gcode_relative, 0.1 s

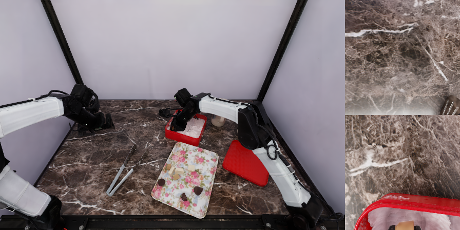R 433 9 43, 15 50 -85, 96 -28 0, 16. L 347 322 123, 39 -19 -90, 13 -96 26, 95. Camera -171 11 658, 76 0 -65, 0 -100 0

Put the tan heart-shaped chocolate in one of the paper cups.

T1 G91 G1 X-0.5 Y0.1 Z0.0 A0.0 B0.0 C0.0 S9.2
